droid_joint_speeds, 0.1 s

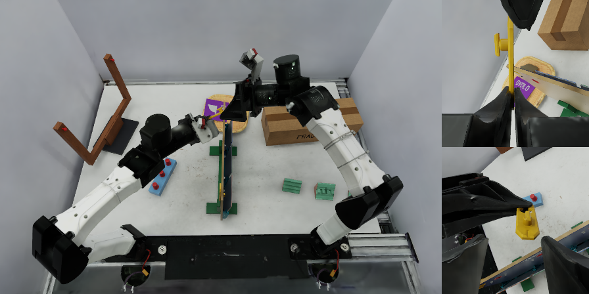R joints 27 92 104 -41 -42 11, 307 -11 367, 27 90 -35, 77 -42 -48, 56. L joints -36 67 56 4 15 40, 318 51 314, 63 -77 -13, -66 -43 -62, 4. Camera -161 5 959, 51 1 -86, -1 -100 -2

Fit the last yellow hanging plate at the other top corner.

[0.04, 0.04, -0.04, 0.08, 0.01, 0.00, 0.38, -0.01, 0.02, 0.04, -0.05, -0.11, 0.01, 1.00]
